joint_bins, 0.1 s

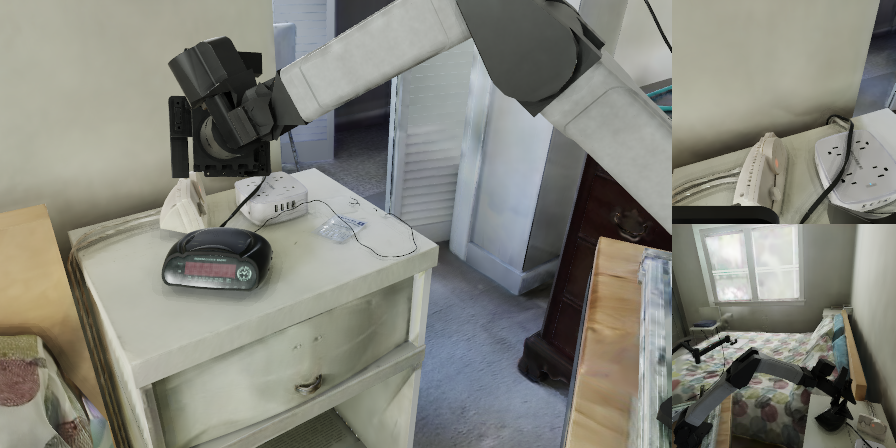R joints 30 142 111 1 38 28, 597 248 308, 90 -19 -40, -25 -96 -12, 74. Camera -84 498 617, 73 -49 -49, -56 -83 0

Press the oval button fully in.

128 128 127 129 128 128 255
